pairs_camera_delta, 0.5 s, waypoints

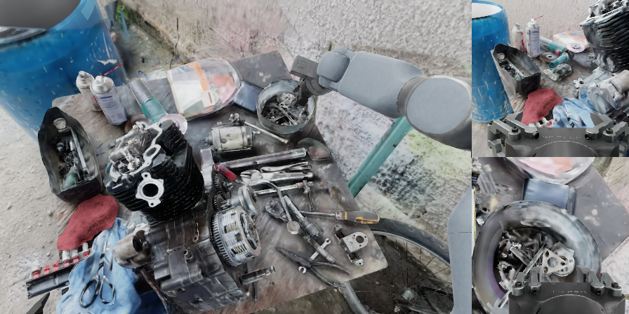R 180 -185 1063, -20 7 98, 34 -93 14, 53. L -398 245 626, 18 -40 90, 98 17 -12, 103. Camera 901, 0 -49 -87

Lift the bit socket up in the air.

R: position x=-10 y=+44 z=-95 rotation rx=-3.9 ry=-9.5 rz=-22.1 grip=-1
